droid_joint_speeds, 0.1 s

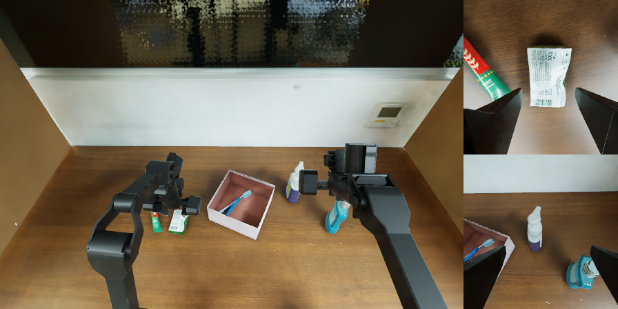R joints -1 71 73 -44 1 0, 353 -253 296, 74 -3 -67, -4 -100 1, 86. L joints -5 114 83 -59 0 0, 365 208 72, 0 0 -100, -11 -99 0, 55. Camera -48 12 826, 68 0 -73, 0 -100 0

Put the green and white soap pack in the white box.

[0.00, 0.00, 0.00, 0.00, 0.00, 0.00, 0.00, 0.01, 0.06, -0.16, 0.22, 0.00, -0.01, 0.07]
